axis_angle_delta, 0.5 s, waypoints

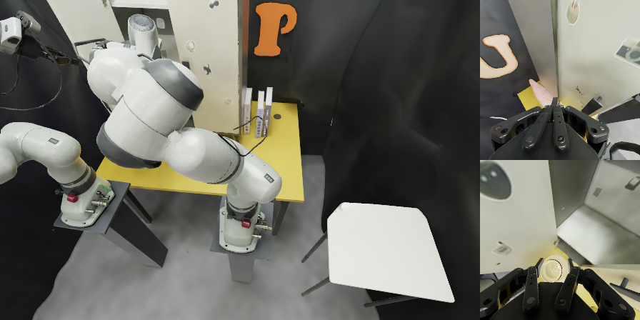R 408 133 507, 37 35 -86, 69 -72 0, 58. L 355 388 615, 56 -47 -68, -64 -77 1, 0. Camera -384 -383 1105, 59 9 -80, 15 -99 0

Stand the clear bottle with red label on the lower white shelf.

right position: 5.5 2.0 0.7; rotation: -0.08 0.06 -0.99 4.7; gripper: 5.7
left position: 0.2 -2.5 0.6; rotation: -0.29 -0.37 -0.88 7.2; gripper: 0.0
